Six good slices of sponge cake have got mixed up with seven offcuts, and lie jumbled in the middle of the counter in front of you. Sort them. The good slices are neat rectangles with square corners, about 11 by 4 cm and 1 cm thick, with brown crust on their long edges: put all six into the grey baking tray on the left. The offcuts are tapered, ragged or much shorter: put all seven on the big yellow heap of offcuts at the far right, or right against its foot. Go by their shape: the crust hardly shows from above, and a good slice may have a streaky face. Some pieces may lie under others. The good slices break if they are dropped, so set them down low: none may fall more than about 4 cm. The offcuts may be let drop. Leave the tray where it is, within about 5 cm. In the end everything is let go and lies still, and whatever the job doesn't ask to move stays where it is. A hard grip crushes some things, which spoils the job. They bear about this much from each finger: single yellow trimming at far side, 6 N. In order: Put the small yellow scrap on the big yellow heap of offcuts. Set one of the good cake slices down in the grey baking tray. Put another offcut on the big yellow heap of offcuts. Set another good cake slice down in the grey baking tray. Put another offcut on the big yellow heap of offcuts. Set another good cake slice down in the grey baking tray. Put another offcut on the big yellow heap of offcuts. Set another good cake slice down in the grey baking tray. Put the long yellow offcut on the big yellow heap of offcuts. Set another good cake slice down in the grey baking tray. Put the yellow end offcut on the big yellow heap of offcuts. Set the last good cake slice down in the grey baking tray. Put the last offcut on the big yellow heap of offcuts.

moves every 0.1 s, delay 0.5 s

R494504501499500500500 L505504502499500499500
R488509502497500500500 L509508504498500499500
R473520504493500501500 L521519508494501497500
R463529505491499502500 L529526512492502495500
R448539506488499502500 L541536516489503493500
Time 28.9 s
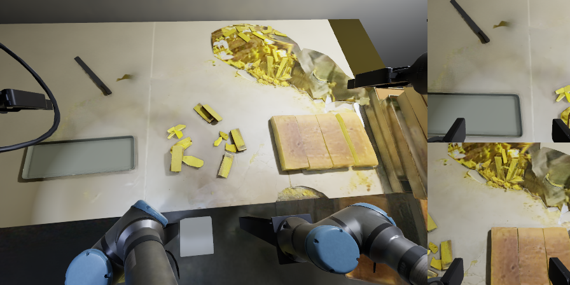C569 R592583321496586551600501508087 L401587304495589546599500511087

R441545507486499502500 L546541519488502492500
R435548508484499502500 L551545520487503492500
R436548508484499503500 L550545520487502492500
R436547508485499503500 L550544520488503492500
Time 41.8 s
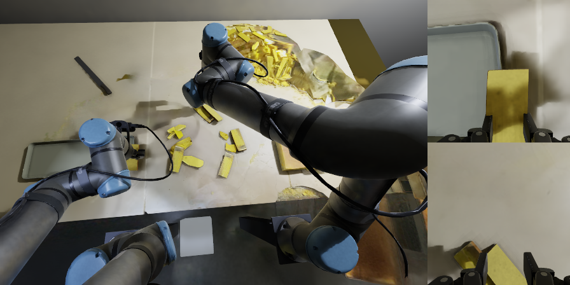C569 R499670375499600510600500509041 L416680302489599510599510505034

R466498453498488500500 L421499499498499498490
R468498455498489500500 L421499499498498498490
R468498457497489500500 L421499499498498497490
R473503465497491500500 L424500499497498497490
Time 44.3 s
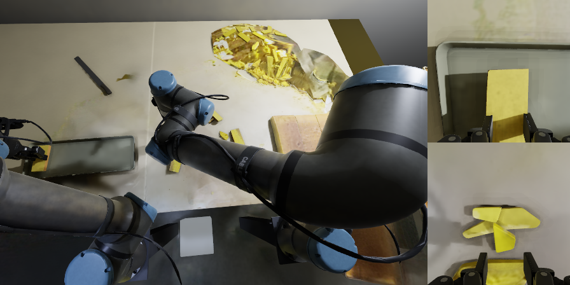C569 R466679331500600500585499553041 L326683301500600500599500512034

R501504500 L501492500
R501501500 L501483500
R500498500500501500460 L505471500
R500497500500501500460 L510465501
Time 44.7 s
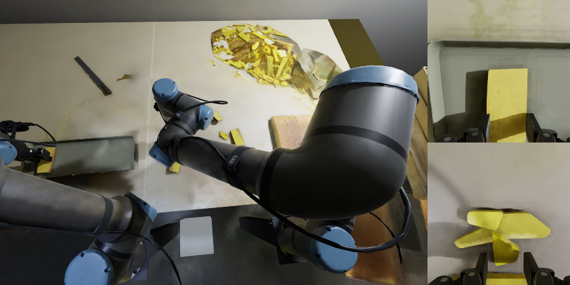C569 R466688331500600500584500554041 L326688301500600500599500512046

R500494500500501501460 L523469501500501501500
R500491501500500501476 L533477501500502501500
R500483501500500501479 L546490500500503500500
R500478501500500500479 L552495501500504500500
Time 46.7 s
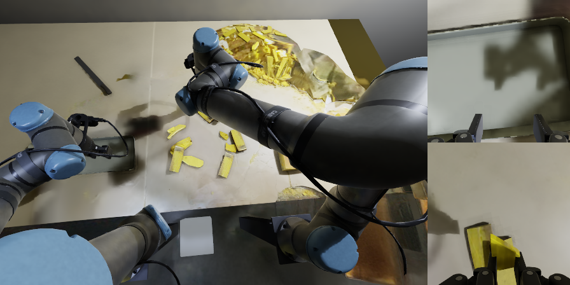C569 R497669375499599513584494553021 L396674301500600500600500497056

R544499563506500501490 L557500499500503500500
R544500563506500500490 L557501499500504500500
R544500563505500500490 L557501500500504500500
R544500563505500500490 L556500501500504500500
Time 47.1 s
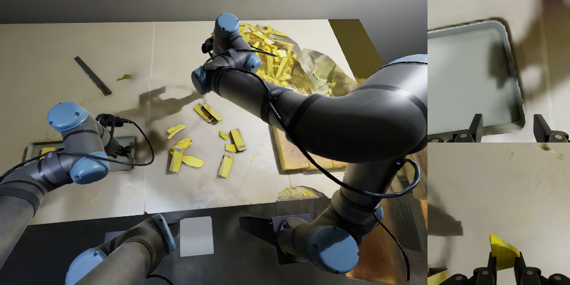C569 R513669398499598520585490552021 L416674301500600500600500492056

R544500563505500501490 L554499501501503500500
R545500562506500501490 L553500500501503500500
R545500562506500501490 L544507500
R544500562506500500490 L537513500500502500500
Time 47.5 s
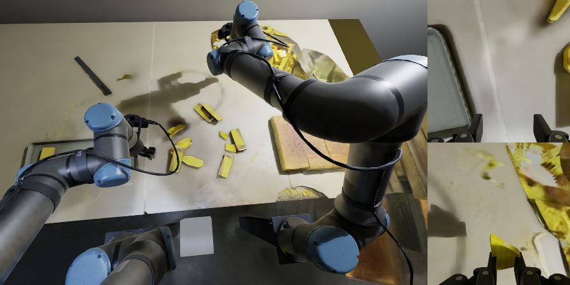C569 R529669421498596528585487552021 L437674301500600499599500488056

R542500561505500500490 L523514500
R541500558505500500490 L516511500
R535500548504500501490 L507506500
R529501539503500501490 L504503500
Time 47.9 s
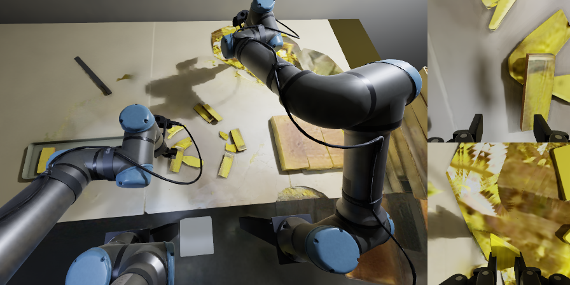C569 R547669446498593536585483550021 L458675301499600500599501483055

R518501525
R512500517
R505500506
R503500503
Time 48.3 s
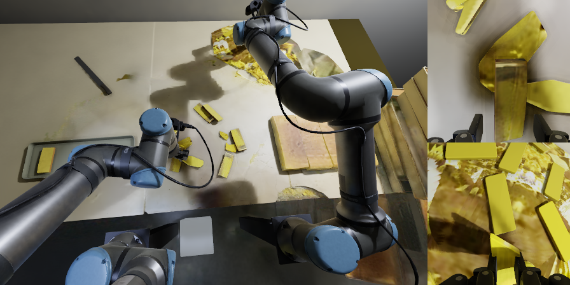C569 R560669465498591541585480549021 L464679301499600500598501483055

hold
hold
hold
hold
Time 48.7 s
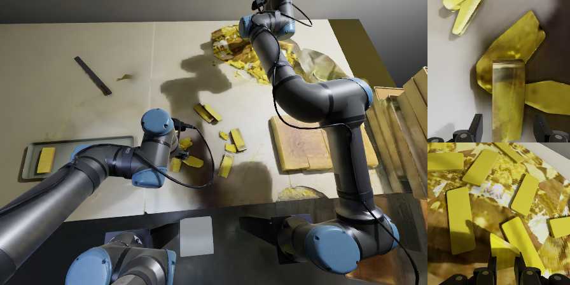C569 R566669475497590543585480549021 L464679301499600500598501483055

hold
hold
hold
R500500500501500500524 L499501495505501504500
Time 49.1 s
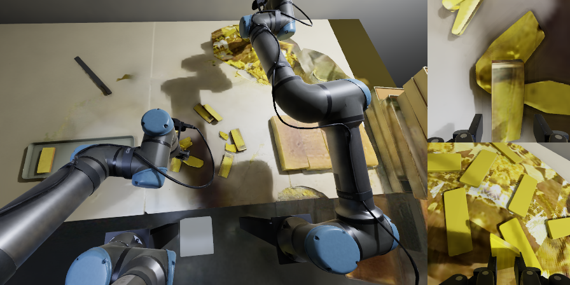C569 R567669475497590543585480549021 L465679301500600500598500483055

R500500500501500500524 L498502491510501508500
R499496495500500500524 L497502489512500509500
R497487491500499500517 L497502492510499508500
R492490477498499499500 L498510495506500505500
R488495469498498499500 L499518498502500502500
R484498456497497498500 L499523500
R483498451497497498500 L500521500
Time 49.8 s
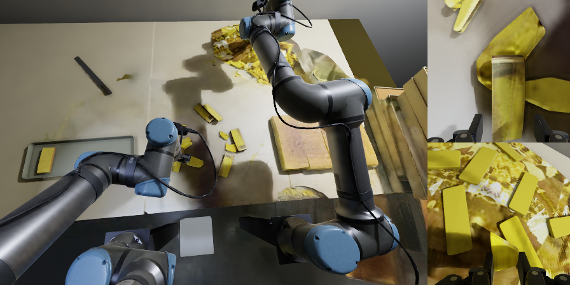C569 R567670475497590543585480549035 L464680299494600508598507482055

R481498446496497498494 L500515500
R481498446495497498494 L500510500
R482498446495496498494 L500502500
R482498446496496498500 L499499500
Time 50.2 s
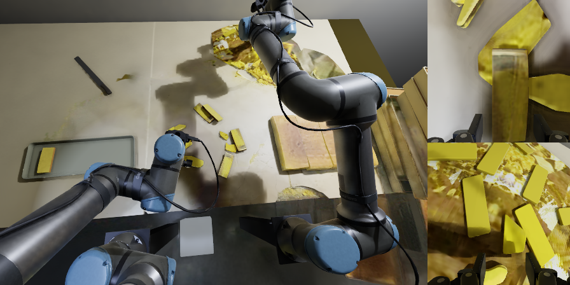C569 R564668466497591540584480551045 L464684297488598514598514483055

R482498446496497499500 L499495500500500500460
R481498446496497499500 L500495501501500500460
R481498446496497499500 L500492501501500500460
R481499446496496499500 L500492501501500500462
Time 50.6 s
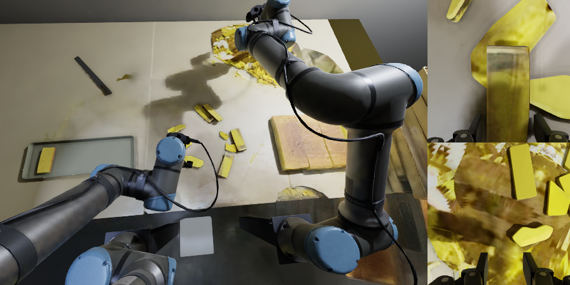C569 R557668447498594535581481556040 L464689297489598514598514483055

R482499445496496499500 L499485501500500501467
R482499446495496499500 L500480502500500501467
R481499445495496499500 L493483502500500500467
R481499446495497499500 L486492501
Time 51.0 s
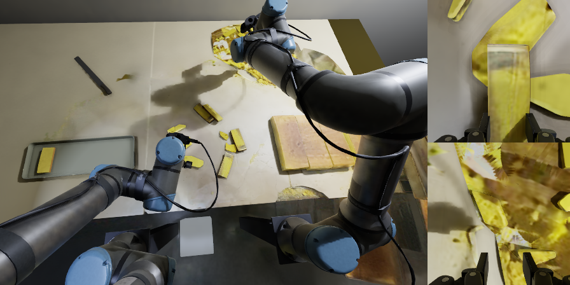C569 R551668428498596529578483560039 L464688297489598514598514483036

R482500445496497499500 L467499500499498498490
R482499445496497499500 L454499500499497498490
R482500445496496499500 L436499500498495498490
R481499445495496499500 L428499500498495498490
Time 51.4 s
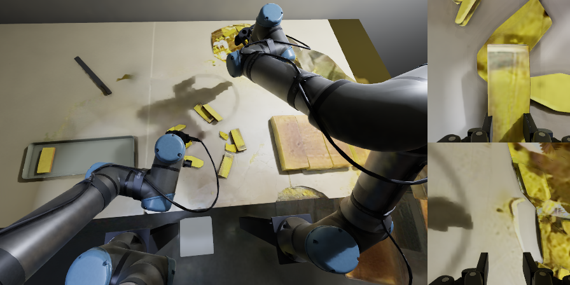C569 R543668406498597522574486565039 L464682297488598514598514483034

R482500445495496499500 L421499499498494498490
R482499445495496499500 L421500499498494497490
R482500445496496500500 L422500499498495497490
R482500445495497500500 L422500499498495497490
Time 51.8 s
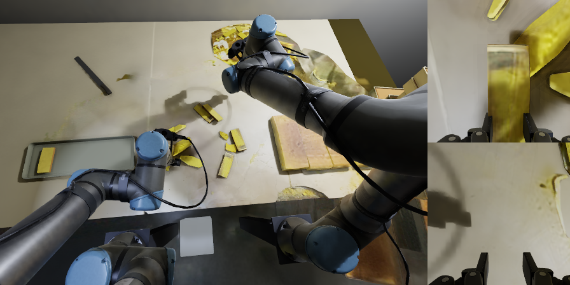C569 R538667388499598517572488569039 L451682297490599513598512486034

R482500444495497500500 L422499500498495498490
R482500445495496499500 L421499500498494498490
R483507446496496499500 L422499500498494498490
R484513449496497500500 L421499499498494497490
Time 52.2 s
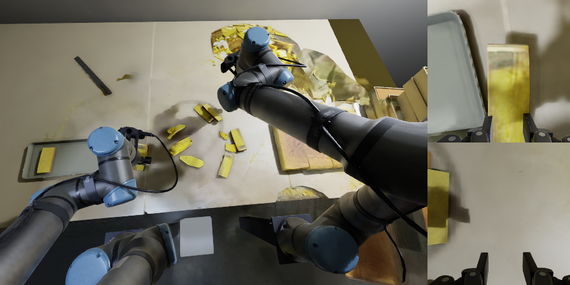C569 R531667369500599511568492573039 L423682297492599509599509493034

R487524457497498500500 L422499499497495497490
R488529465497498500500 L421499499497495498490
R493530477 L425500499498495498490
R496527484498499500500 L427500499498495498490
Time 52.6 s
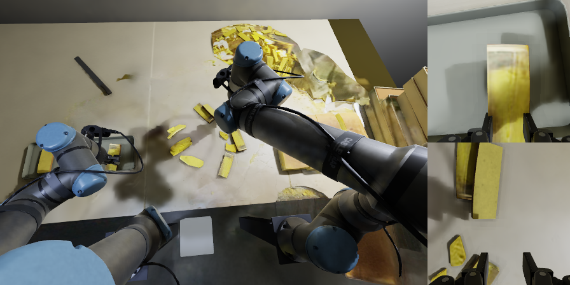C569 R524667349500600505564496576039 L395682297495600506600505499034

R499519492 L439500499498496498490
R500515496 L449499499498497499490
R500508498 L467500498
R501505499 L478500499499498500490
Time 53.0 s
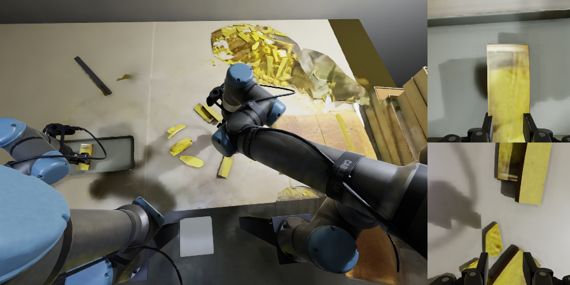C569 R519675335500600501562499578039 L367682297498600503600502506034

R501501498 L491500500
R501501499 L495499500
R501501498
hold
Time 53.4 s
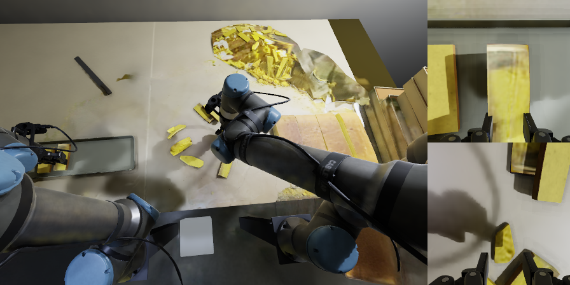C569 R518682332500600500562500579039 L346682297499600501599500511034

hold
hold
hold
hold
